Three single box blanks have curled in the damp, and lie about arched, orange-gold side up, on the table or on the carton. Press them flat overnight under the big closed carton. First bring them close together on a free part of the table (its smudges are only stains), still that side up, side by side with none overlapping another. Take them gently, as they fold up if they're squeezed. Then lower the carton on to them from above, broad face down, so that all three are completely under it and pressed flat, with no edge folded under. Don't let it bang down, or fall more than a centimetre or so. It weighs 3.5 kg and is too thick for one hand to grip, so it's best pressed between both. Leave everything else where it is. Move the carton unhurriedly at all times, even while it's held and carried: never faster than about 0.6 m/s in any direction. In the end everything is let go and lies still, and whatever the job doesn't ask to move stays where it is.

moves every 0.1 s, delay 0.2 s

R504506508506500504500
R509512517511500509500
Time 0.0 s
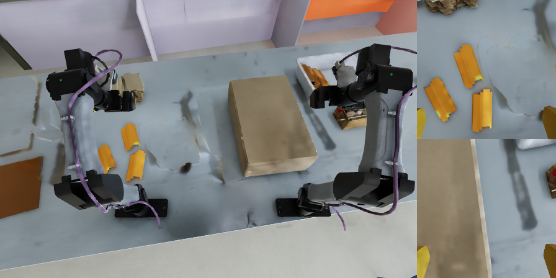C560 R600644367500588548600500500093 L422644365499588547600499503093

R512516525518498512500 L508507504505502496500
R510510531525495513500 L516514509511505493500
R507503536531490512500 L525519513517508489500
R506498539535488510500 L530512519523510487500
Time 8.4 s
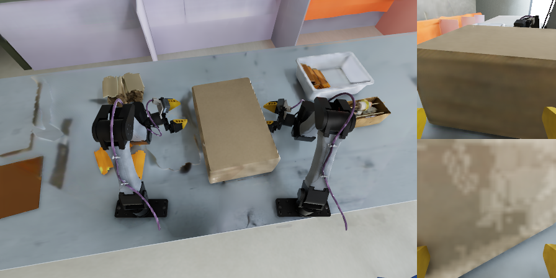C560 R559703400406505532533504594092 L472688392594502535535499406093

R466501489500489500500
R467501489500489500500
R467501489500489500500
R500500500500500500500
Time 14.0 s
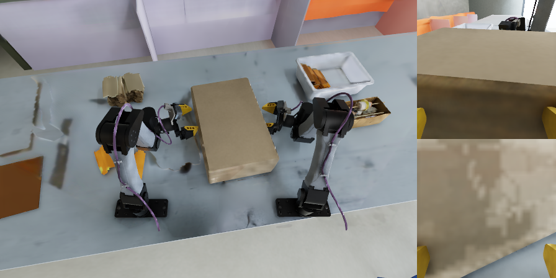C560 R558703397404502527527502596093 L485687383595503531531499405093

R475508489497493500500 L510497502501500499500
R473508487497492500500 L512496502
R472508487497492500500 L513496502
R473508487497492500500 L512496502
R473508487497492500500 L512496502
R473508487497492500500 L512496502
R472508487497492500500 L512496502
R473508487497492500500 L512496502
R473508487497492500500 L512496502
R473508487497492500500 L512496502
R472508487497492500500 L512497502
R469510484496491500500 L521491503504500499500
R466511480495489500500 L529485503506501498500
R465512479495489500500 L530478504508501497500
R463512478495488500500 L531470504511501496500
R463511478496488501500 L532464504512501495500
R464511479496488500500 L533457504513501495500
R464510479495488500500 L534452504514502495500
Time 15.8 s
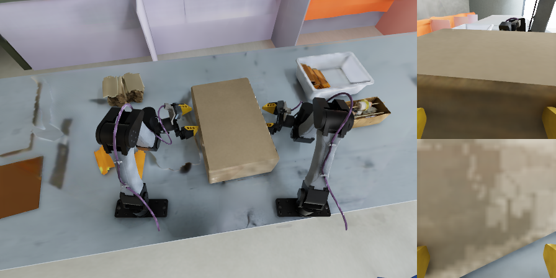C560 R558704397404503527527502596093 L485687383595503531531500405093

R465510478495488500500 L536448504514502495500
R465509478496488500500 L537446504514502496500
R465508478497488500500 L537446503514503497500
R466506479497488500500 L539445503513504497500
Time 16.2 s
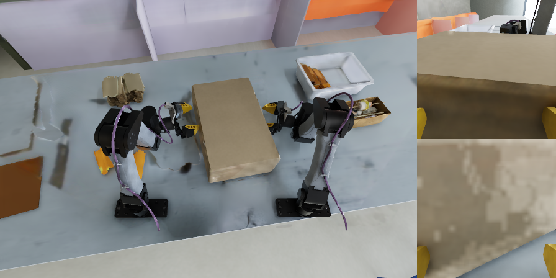C560 R559704397404503528528503596093 L486685383595503532532500405093

R467505479497488500500 L540445503513505498500
R467504479497487500500 L542446502512505498500
R467503479498487501500 L542447502511505499500
R468502478498487501500 L543449502510505500500
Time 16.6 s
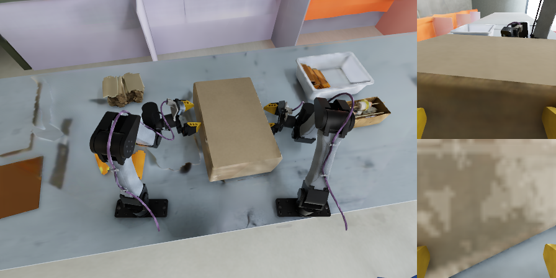C560 R560704397404503529529503596093 L488681383594506533533500406093

R468501477498486501500 L543451501509505501500
R468500477498485501500 L545453501507505501500
R469498477498485501500 L546456501506504502500
R471496477499485501500 L547462501503504504500
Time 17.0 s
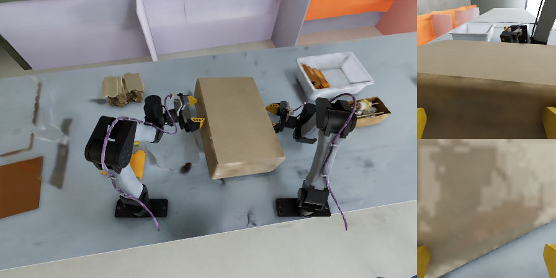C560 R562705398405503531531504595092 L492675384594509532532500405093

R473494478500485502500 L548468501501503506500
R477493480501486502500 L548476501499502508500
R480492482501487502500 L549483502497501509500
R485492485502489502500 L550493502494501512500
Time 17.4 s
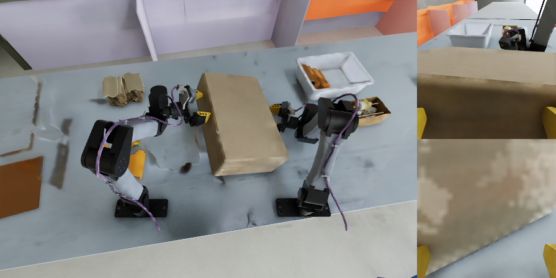C560 R564706398406505533533505594092 L498667385594514531531501405093

R491493488502490501500 L550503503491500514500
R496495492502493500500 L549513503489499517500
R502496496503496500500 L547523504487499518500
R509498503504500498500 L544527504487500518500
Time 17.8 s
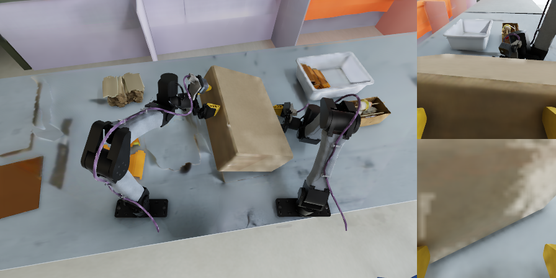C560 R567708398407506536536506593092 L507659387593522531531501405093

R516500508505504496500 L541530505487500518500
R527498509503506497500 L533536503488499516500
R538494510504510497500 L526541502488499515500
R541491511504511498500 L518546500489499514500
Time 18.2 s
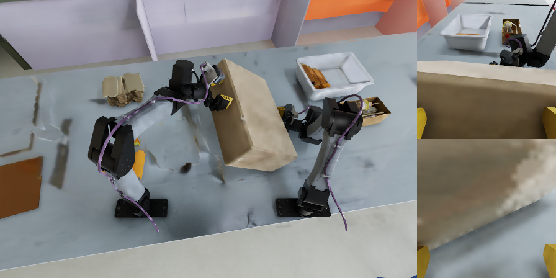C560 R570710398408507538538505592093 L518652390590530530531500405093

R544487510503512498500 L517548500488500513500
R543483510502511498500 L517548500489500512500
R545479510502511498500 L517548500490501512500
R535479510503509498500 L516548500490501512500
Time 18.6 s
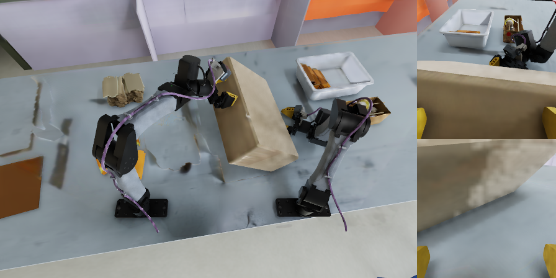C560 R582711399413508548548504587093 L521651390589534530533499405093

R529468510504507498500 L516549500490501512500
R524457510504505497500 L516549500490501512500
R525448511504506497500 L517549501490501512500
R523441510504505497500 L517548501490501512500
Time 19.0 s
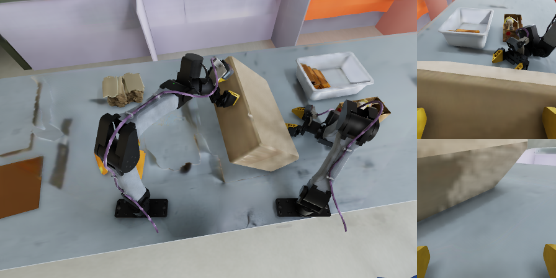C560 R592709400418508556557506582093 L523650391588536530533499405093

R518442508504504498500 L517549501490500512500
R512445506502502499500 L517549501491500512500
R507443505 L517548501491500513500
R504441504 L519548502490500513500
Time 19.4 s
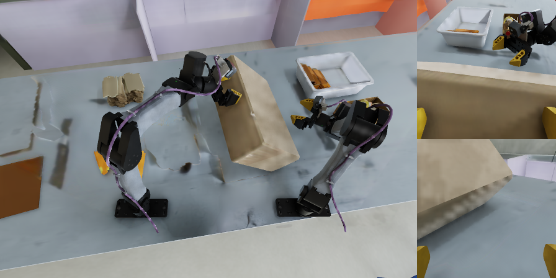C560 R597695402420508560560502580093 L525649391588537530532499405093

R501440502 L519548502490501513500
R494442501500499500500 L518548502490501512500
R488444501500497500500 L517548502491500512500
R483446500500496500500 L516547502491500512500
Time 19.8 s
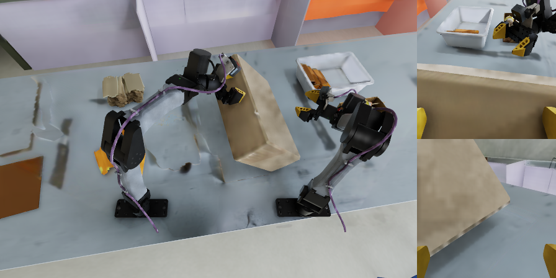C560 R597681402420508560560501580093 L528648392587539530532499405093

R472450499500493500500 L517545503491500511500
R464455498500491500500 L518543503491501510500
R460457497500490500500 L518542503492501509500
R472466497501493499500 L514543502492500509500
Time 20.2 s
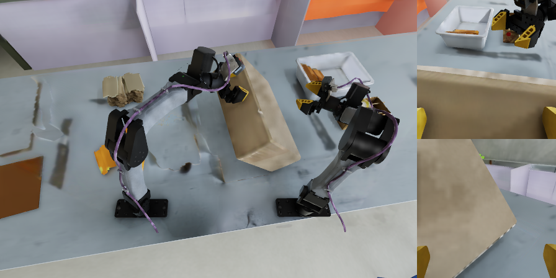C560 R592669402418508556556502583093 L531647392587540530532500405093

R470469496501492499500 L513542503492500509500
R468471496502491499500 L513541503492500509500
R463471496503490498500 L515539503492500508500
R464470495505490498500 L514539503492500508500
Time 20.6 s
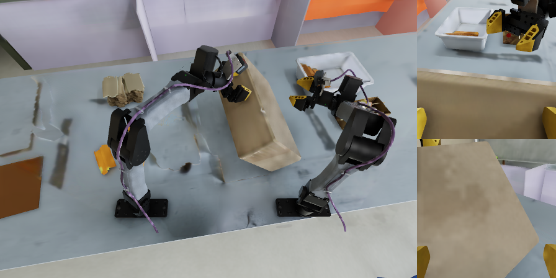C560 R582664402413508548548506587093 L533647393587540530532500405093

R478472496506494498500 L512540503492500508500
R483473496507496498500 L511540503491500508500
R485473497507496498500 L510540502491500508500
R483472497507495498500 L511540502491500508500
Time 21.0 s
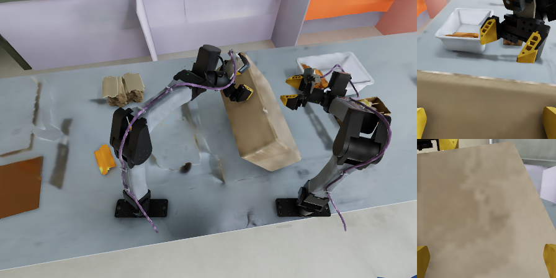C560 R573663401409509539540507591093 L535646393587540530532501405093

R483472497507495498500 L510540502491500508500
R486473497507496498500 L511540502491500508500
R487474497506497498500 L510541503491500507500
R487475497506497498500 L510541502491500507500
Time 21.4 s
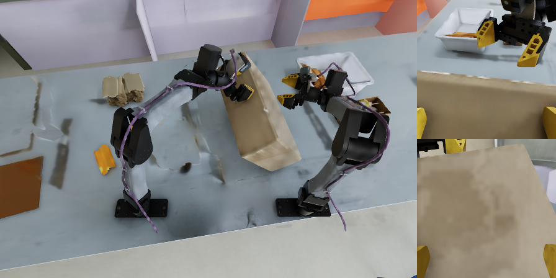C560 R569662400407509536536507593093 L535646393587540530532501405093

R487474497507497498500 L510541502491501507500
R489474497507497498500 L510540502492501507500
R492474498507498498500 L510540502492501507500
R495474498507499498500 L510540502491501507500
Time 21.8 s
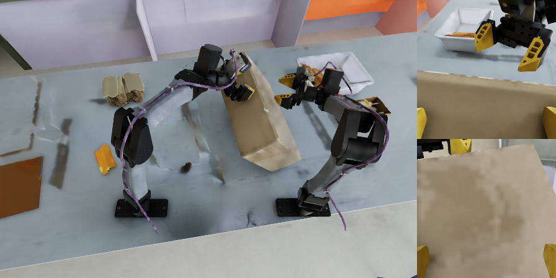C560 R565661400406509533534508594093 L535646393587540530532501405093

R496475498507499498500 L510541502491501507500
R496476498507499498500 L510541502491501507500
R496476498507499498500 L510541502491501508500
R496476498508499498500 L509541502491501508500
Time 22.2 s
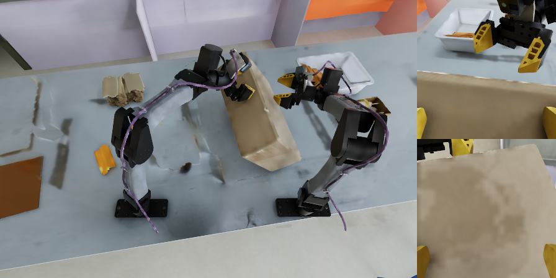C560 R565661400406509532533508594093 L535646393587540530532501405093

R497479498507499499500 L509541502491500507500
R498487498504499499500 L508541502491500507500
R499495500 L508541502491500507500
L508540502492501507500
